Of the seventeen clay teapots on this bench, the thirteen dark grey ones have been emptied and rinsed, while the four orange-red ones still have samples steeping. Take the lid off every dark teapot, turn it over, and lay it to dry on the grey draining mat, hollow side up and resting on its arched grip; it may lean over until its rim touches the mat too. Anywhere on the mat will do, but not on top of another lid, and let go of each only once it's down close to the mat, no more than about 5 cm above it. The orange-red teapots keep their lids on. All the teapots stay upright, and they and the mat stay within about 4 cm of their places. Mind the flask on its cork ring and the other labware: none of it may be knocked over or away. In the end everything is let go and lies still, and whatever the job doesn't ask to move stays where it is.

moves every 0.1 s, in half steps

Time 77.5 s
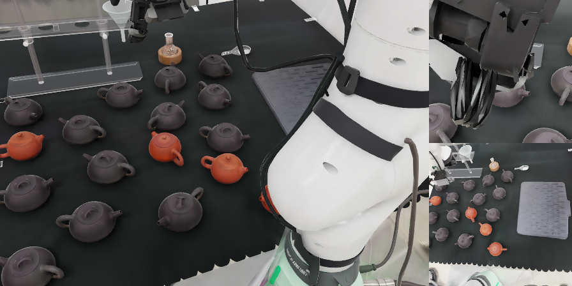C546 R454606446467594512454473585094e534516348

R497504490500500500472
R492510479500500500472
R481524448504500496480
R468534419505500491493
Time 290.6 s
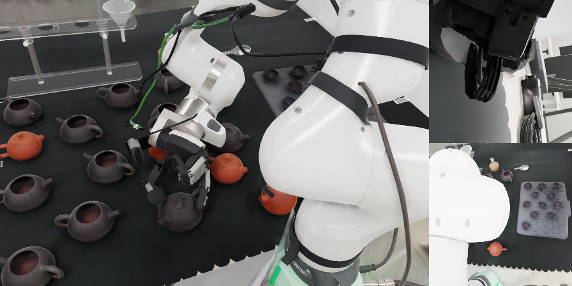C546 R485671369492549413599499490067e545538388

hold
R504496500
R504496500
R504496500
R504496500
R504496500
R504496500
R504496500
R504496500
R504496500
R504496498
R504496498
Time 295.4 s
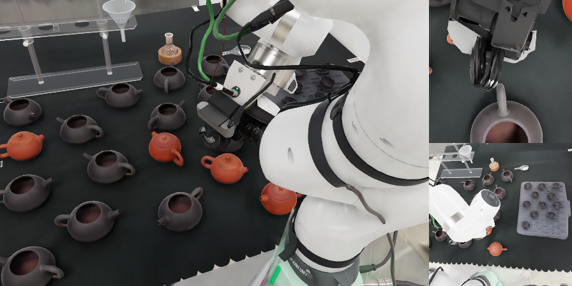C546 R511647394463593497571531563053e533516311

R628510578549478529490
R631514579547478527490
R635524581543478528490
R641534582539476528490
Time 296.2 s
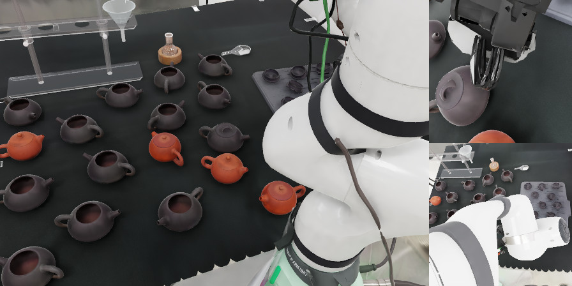C546 R551649418438573530550507587050e551514338

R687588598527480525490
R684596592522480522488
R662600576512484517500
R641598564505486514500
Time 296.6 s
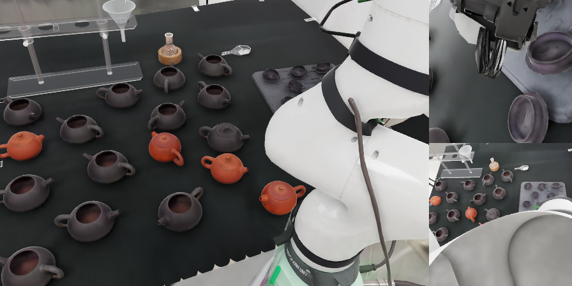C546 R574656430431563535544498590036e569522359

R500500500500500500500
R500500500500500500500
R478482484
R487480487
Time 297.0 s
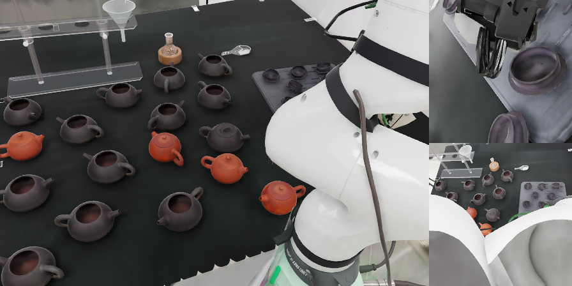C546 R579660434429562535542497591036e574526365

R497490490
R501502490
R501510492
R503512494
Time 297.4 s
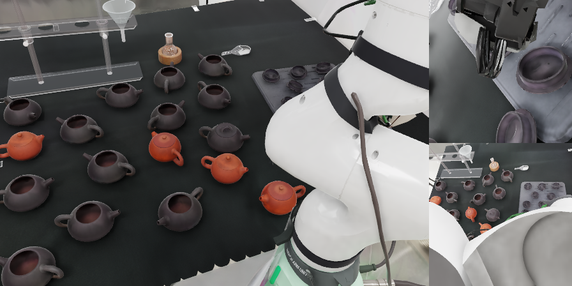C546 R578658433430562535543497590036e572524363

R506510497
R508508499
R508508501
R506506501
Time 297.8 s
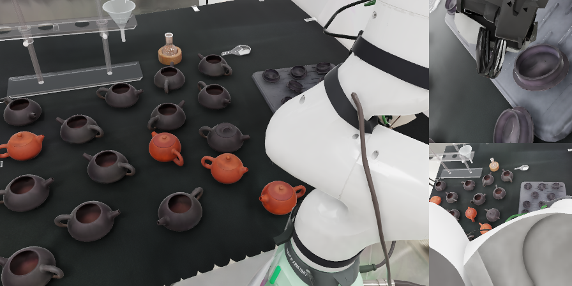C546 R578659433430562535544498590036e573524362

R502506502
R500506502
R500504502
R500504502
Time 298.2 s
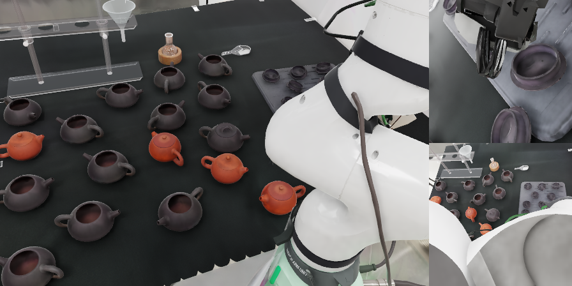C546 R578659432430563535544498590036e573525363

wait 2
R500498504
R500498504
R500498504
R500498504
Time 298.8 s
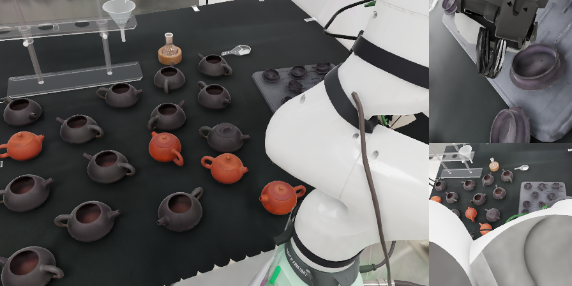C546 R579659433431563536544498590036e573525363

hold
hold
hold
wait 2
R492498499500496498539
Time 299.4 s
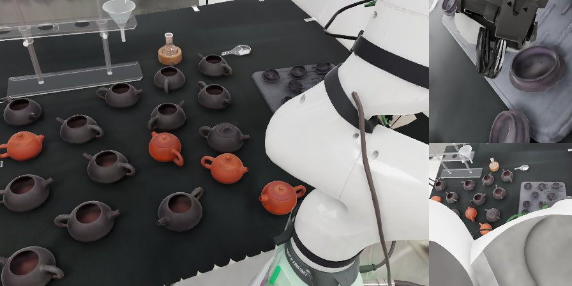C546 R579659433431563536544498590039e573525363

R488494499499494494539
R482492500498484482530
R478490500497474468517
R474488497493460450510
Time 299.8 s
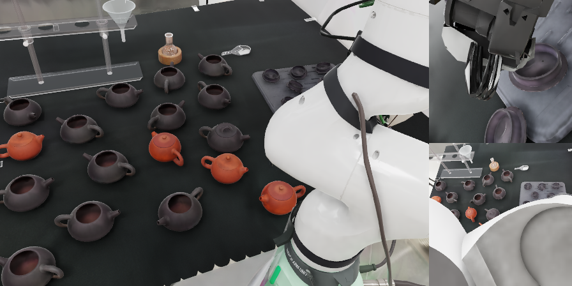C546 R577660434432567530537495593066e571524363

R471482495492452437507
R471476493491446427505
R471474489492444422500
R471476487494444424500
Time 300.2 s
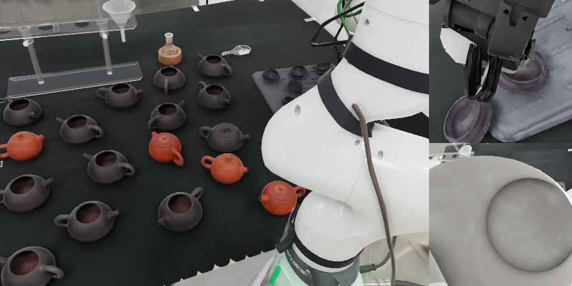C546 R573660435453588509507493600068e562521361

R474478484497446426500
R478484484498452436500
R482486484498460444500
R486488485500472460500
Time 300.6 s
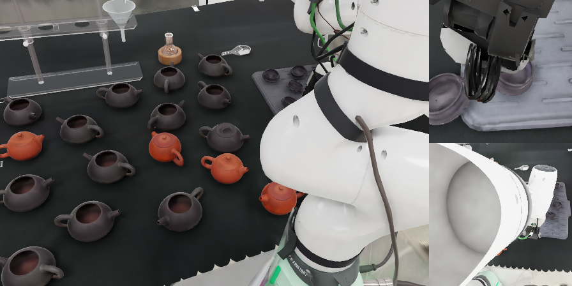C546 R568659435479598498482498598068e555518357

R493488487503480472500
R501488486502490482500
R509488487503494488500
R513486487503498490500
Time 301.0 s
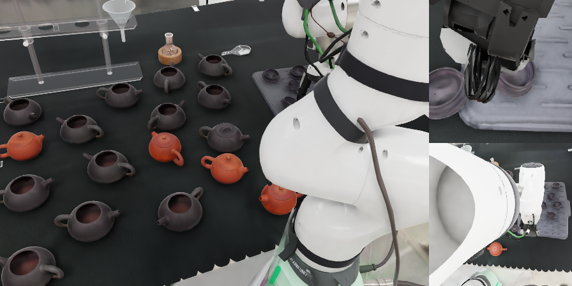C546 R566659435487599496475501597068e553518357

R513486489505498489500
R513486489505498489500
R513486489505498489500
R509486489503498494500
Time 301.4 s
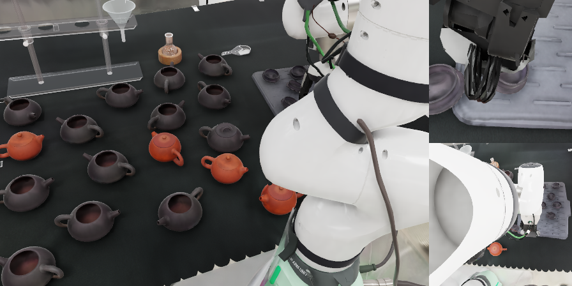C546 R567659435490599496474501597069e553518356

R503490492
R502494496
hold
hold
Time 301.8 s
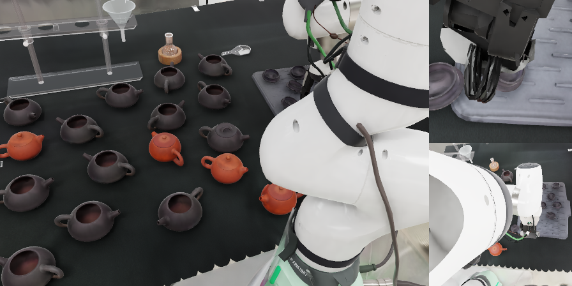C546 R567657433491600498474500596069e552516353

R500504502
R500504504
R500504504
R500504504
R500504504
R500504504
R500504504
R500504504
R500504504
R500504504
R500502504
R500502504
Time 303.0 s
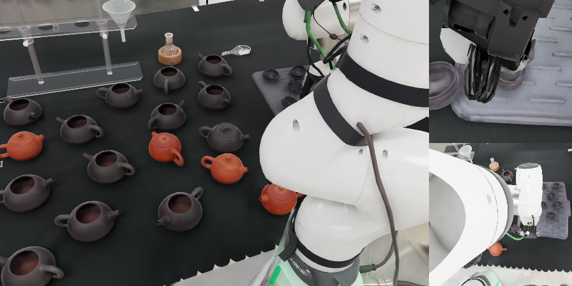C546 R567657433491600498474500596069e552517353

hold
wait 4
R495502490502500498500
R488506483502498498500
R470520465503492494500
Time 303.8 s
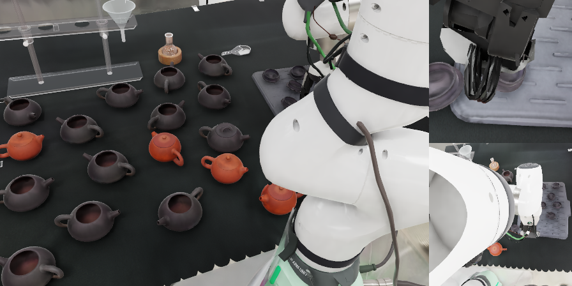C546 R567658433492600498473500596069e552517354

R454534446503486490500
R443552429505482487500
R436562422507480485500
R447566431505484489500
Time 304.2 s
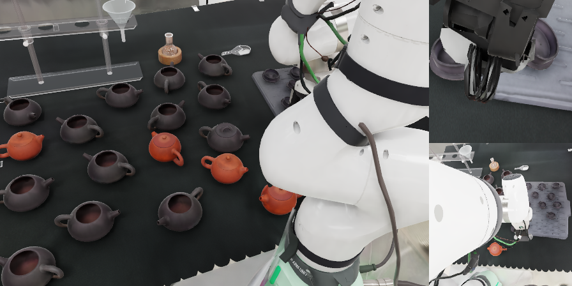C546 R560667426498600498465501594069e551517355

R460566442505490493500
R476558462504496498500
R487552475
R494544484
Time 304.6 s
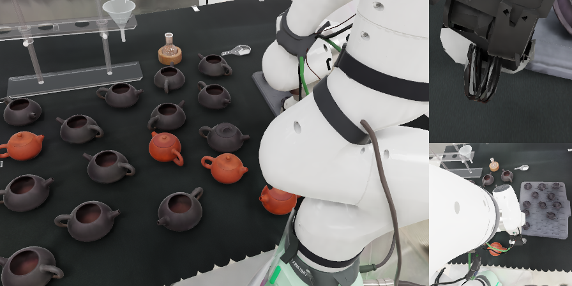C546 R555675421500600500463500593069e551518358

R497536490
R501528492
R504520496
R504514498
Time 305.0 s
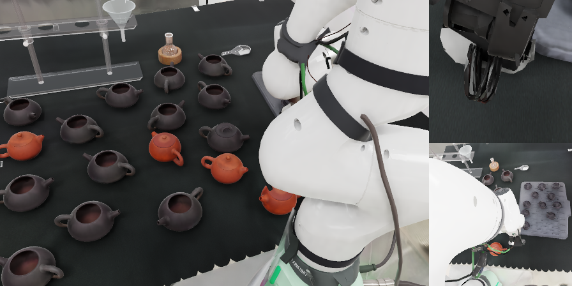C546 R555679420500600500463500593069e551520361

R504510500
R504506500
R504504500
R504504500
R504502500
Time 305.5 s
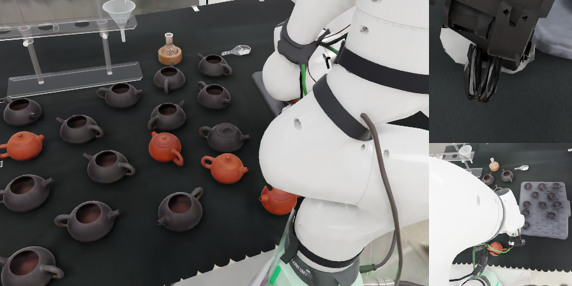C546 R555680420500600500463500593069e552520362

R504504500
R504502498
hold
hold
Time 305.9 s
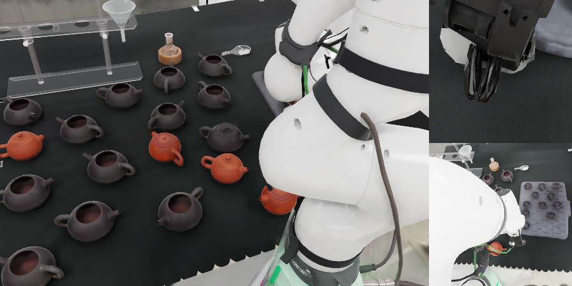C546 R555680420500600500463500593069e552520362

hold
hold
hold
hold
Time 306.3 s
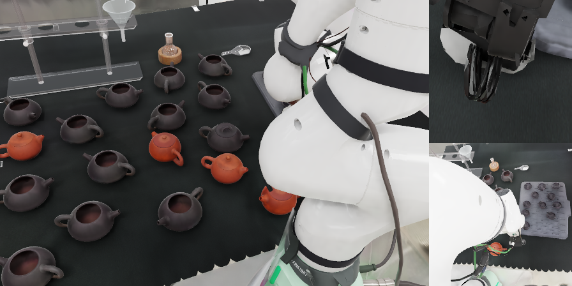C546 R555680420500600500463500593069e552520362

R500500498500500500464
R500498498500500500464
R500498498500500500473
R500498498500500500487
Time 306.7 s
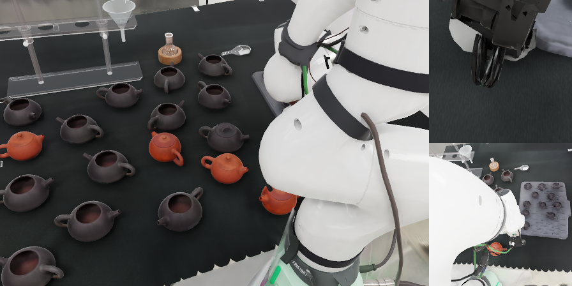C546 R555680420500600500463500593050e552520362

R500498500500500500487
R500498500500500500487
R500490500
R500482500
R500458498
R498434498
R491394495
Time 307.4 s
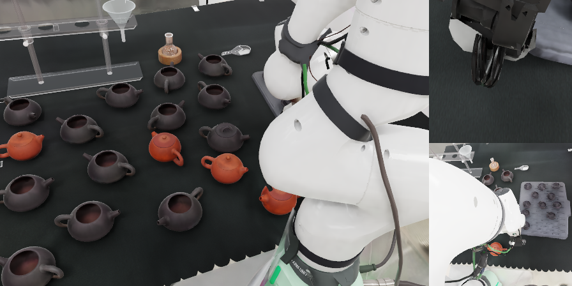C546 R556677420501600501463499593050e551519359

R481362488
R474342484498504502490
R472336483498508502490
R505366493500512504490
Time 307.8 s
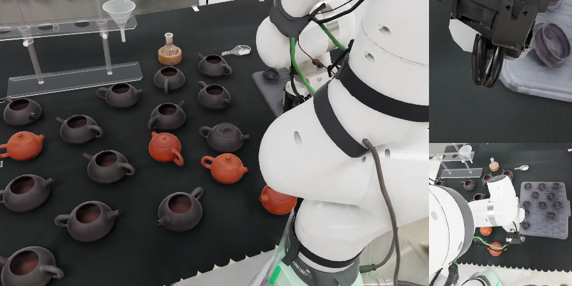C546 R555658421502600501466500594050e547514343

R539400506498516504490
R587456525499518506490
R627500543495520509490
R654546557493516509490
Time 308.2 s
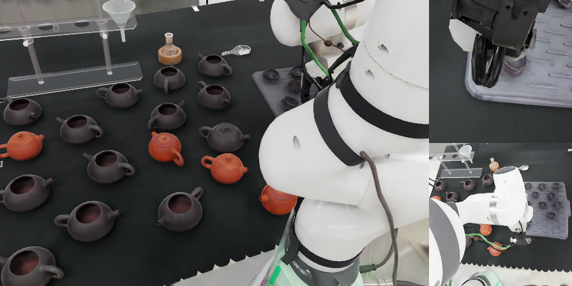C546 R563649423503600503474498596050e547513335

R670582569493512507490
R652610569492508505490
R629622563492504505490
R592614551492500503490
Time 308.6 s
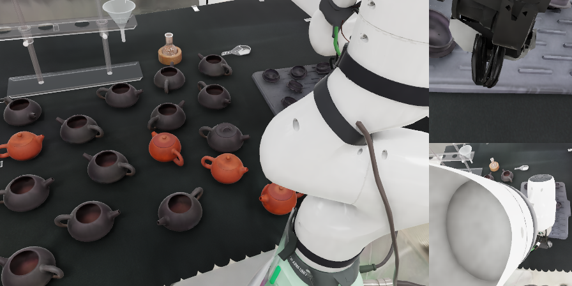C546 R588662431501600503481498598050e556518355

R565598542492498503490
R541574530494496503490
R528554523
R520536518
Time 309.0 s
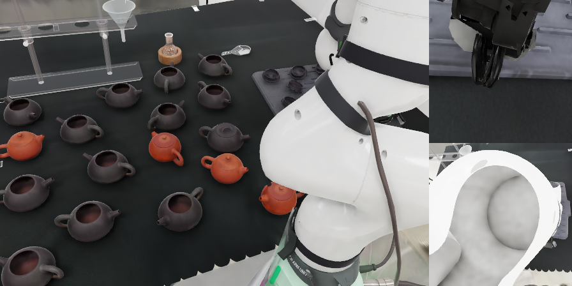C546 R593675434500600500481500598050e561524368

R516524515
R513512511
R513506511
R513502509
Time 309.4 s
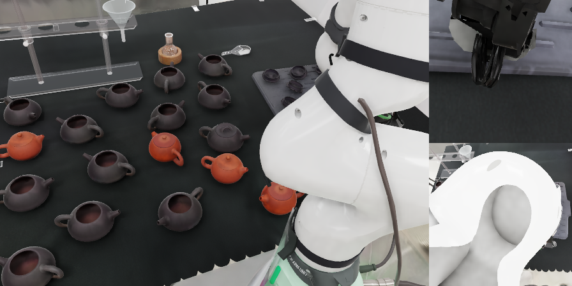C546 R593676435500600500480500598050e562525370

R513502509
R511502509
R511502509
R509504507
R507504505
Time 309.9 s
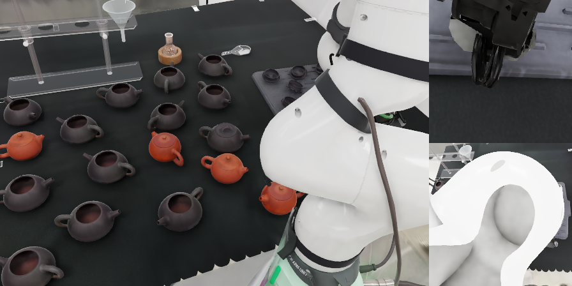C546 R595676436501600500480500598050e562526370

R500504502
R496502500
R494500501
R496498498
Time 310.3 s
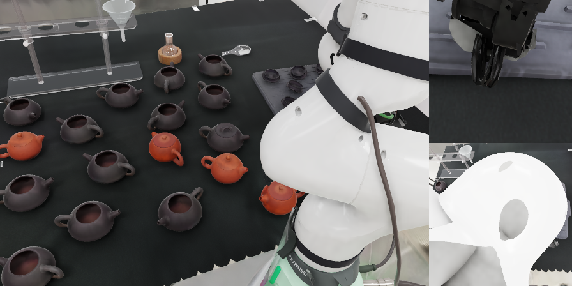C546 R595677436500600500480500598050e563526371

R498496498
R500496498
R500496496
R500496498
R500496498
R500496498
R500496498
R500496498
R500496498
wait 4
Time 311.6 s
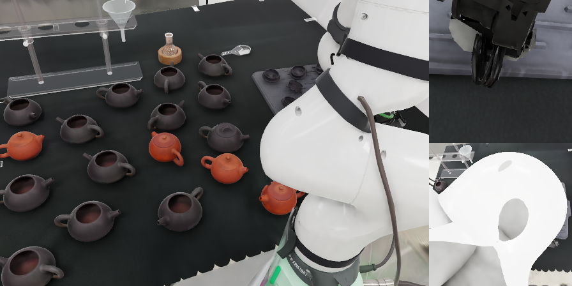C546 R595677436500600500479500598050e563526371

R498498498500500500525
R498498498500500500525
R498498498500500500519
R498500498500500500511
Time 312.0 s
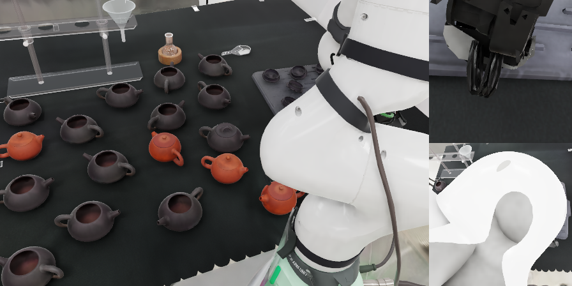C546 R595677436500600500479500598063e563526371

R498500498500500500508
R498502498500500500506
R498502498500500500505
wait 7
R498488500
R498478500
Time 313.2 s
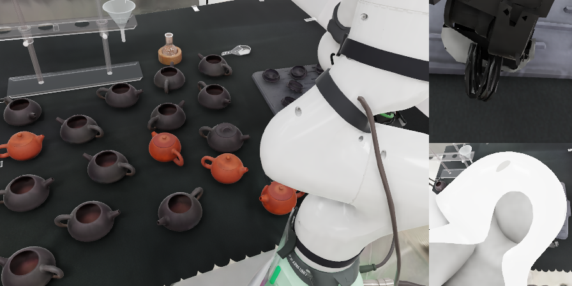C546 R595677436500600500480500598067e563526371

R490446501
R482420502
R456390504499508494500
R430372505497514488500
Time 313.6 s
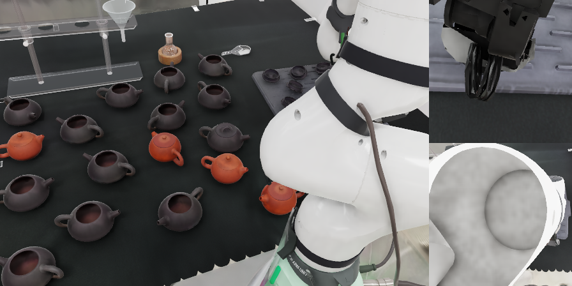C546 R594667436502600498480502598067e560522365

R400374508494524479500
R378384510493534469500
R367410515492540461500
R365430520490544457500
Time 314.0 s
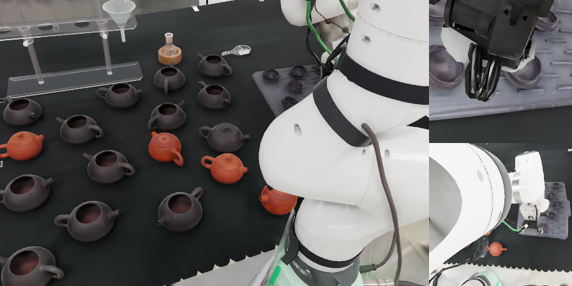C546 R576649436517598492496509600067e551517355

R370452527489548453500
R375466533487550453500
R375482539487552451500
R374498543485554451500
